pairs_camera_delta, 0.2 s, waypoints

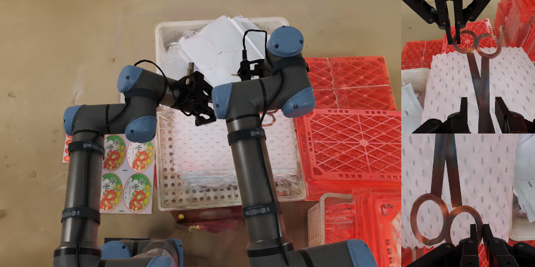R 200 -102 1139, 3 33 94, -2 -94 33, 9. L 66 -69 1135, 82 22 53, -4 95 -32, 33. Camera 1588, 0 -33 -94

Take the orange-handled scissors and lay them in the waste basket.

R: position x=+0 y=+0 z=+0 grip=-9 | L: position x=+0 y=+0 z=+0 rotation rx=-0.1 ry=-0.1 rz=+0.0 grip=-33
